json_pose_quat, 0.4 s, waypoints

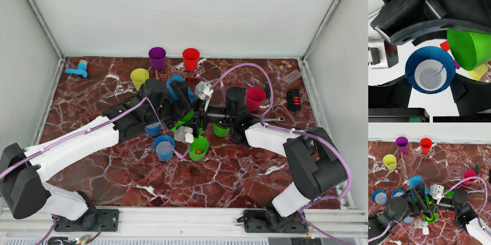R 293 0 177, 18 97 -14, -97 20 16, 69. L 335 8 266, 60 -63 -49, -10 55 -83, 70. Camera -170 -6 923, 52 0 -86, 1 -100 1
{"right": {"position": [0.293, 0.000, 0.177], "rotation": [0.468, -0.434, 0.619, 0.458], "gripper": 0.069}, "left": {"position": [0.335, 0.008, 0.266], "rotation": [0.260, -0.192, 0.842, -0.431], "gripper": 0.070}}

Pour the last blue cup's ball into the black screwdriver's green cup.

{"right": {"rotation": [0.468, -0.434, 0.619, 0.457], "gripper": 0.065}, "left": {"position": [0.338, 0.017, 0.278], "rotation": [0.294, -0.196, 0.826, -0.438], "gripper": 0.066}}
